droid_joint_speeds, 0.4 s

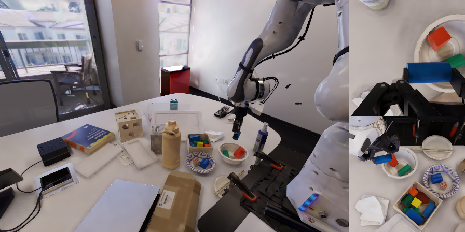R joints -31 30 -1 -137 -3 162 -48, 383 -246 129, -10 3 -99, -30 95 6, 60. Camera 38 530 647, 65 -59 -48, -66 -75 2

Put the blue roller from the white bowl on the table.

[-0.06, 0.22, -0.08, 0.50, 0.12, -0.39, 0.23, 0.78]
